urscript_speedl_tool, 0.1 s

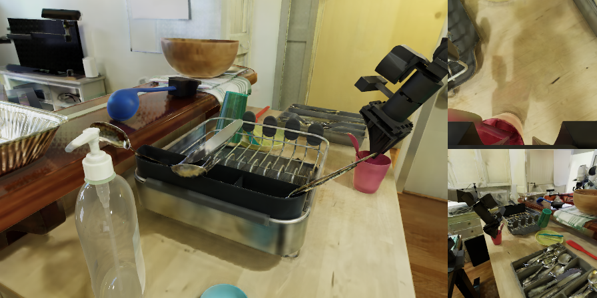R 383 294 599, -32 89 33, 81 7 58, 29. Camera 380, 1 44 90, 100 -2 0

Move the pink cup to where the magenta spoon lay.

speedl(in_tool([-0.003, -0.002, -0.002, 0.00, 0.00, 0.00]), a=5)
rq_move(158)
